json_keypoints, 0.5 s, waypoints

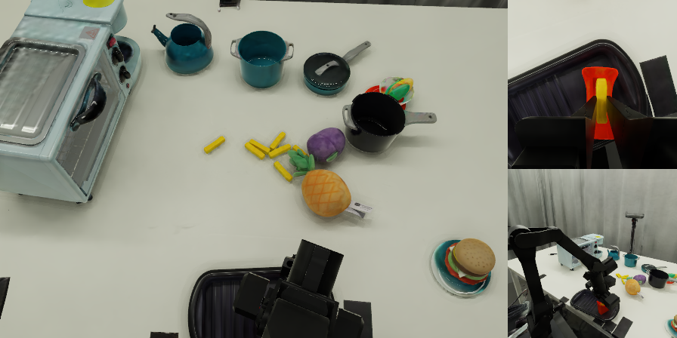R 294 -25 63, 31 -2 -95, -8 -100 0, 10. Camera 149 2 769, 47 15 -87, 30 -95 0
{"arm": {"points": [257.5, -22.1, 177.4, 295.3, -9.9, 63.2, 293.1, -39.9, 63.2]}}

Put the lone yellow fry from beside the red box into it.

{"arm": {"points": [257.9, -22.8, 175.5, 295.8, -2.2, 61.2, 292.4, -47.1, 60.9]}}
